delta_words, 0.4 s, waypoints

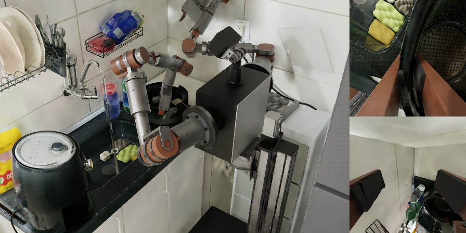R 64 806 2039, -47 81 36, 65 59 -48, 72. L -64 1084 1630, -22 97 6, 3 -6 100, 11. Camera 1168, 0 56 83, 100 0 0

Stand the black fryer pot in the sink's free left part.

R right 0 L right 5 up 107 near 108 cw 1 close 11
